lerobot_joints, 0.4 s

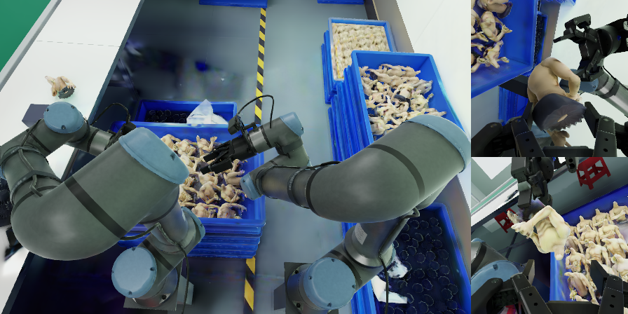R joints -54 -103 -134 3 150 -15, 324 105 810, -27 87 -40, 85 2 -53, 70. L joints -39 -88 -119 -131 64 63, 287 212 843, -18 -92 -34, 20 -37 91, 64. Camera -92 -14 1600, 50 2 -87, 5 -100 0
{"right_j1.pos": -54.0, "right_j2.pos": -103.2, "right_j3.pos": -133.5, "right_j4.pos": 3.1, "right_j5.pos": 150.1, "right_j6.pos": -15.3, "right_grip.pos": 80, "left_j1.pos": -39.0, "left_j2.pos": -87.7, "left_j3.pos": -118.7, "left_j4.pos": -131.0, "left_j5.pos": 64.2, "left_j6.pos": 63.1, "left_grip.pos": 73}

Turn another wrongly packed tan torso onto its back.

{"right_j1.pos": -52.0, "right_j2.pos": -105.1, "right_j3.pos": -133.3, "right_j4.pos": 7.1, "right_j5.pos": 149.1, "right_j6.pos": -12.8, "right_grip.pos": 53, "left_j1.pos": -39.0, "left_j2.pos": -87.7, "left_j3.pos": -118.7, "left_j4.pos": -131.0, "left_j5.pos": 64.2, "left_j6.pos": 63.1, "left_grip.pos": 27}
